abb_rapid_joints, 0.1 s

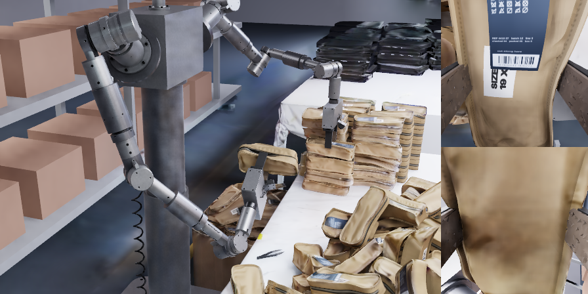R joints 115 -109 -108 -30 144 93 -49, 376 -10 285, 0 87 49, 0 49 -87, 72. L joints 68 68 -67 -89 -48 87 -29, 518 491 209, 0 1 -100, -9 -100 -1, 69. Torso joints 369. Base. Camera 761 -1522 911, -31 89 -34, 94 33 0
T_ROB_R: MoveAbsJ [115.3,-108.8,-108.3,-30.0,144.5,93.0,-49.3], vmax, fine, tool0;
T_ROB_R: g_MoveTo 72.1;
T_ROB_L: MoveAbsJ [67.9,68.2,-67.3,-88.6,-48.0,87.4,-29.5], vmax, fine, tool0;
T_ROB_L: g_MoveTo 69.1;
Set_torso [369.0];
Set_base [0.0,0.0,0.0];

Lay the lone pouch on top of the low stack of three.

T_ROB_R: g_MoveTo 32.7;
T_ROB_L: g_MoveTo 27.8;
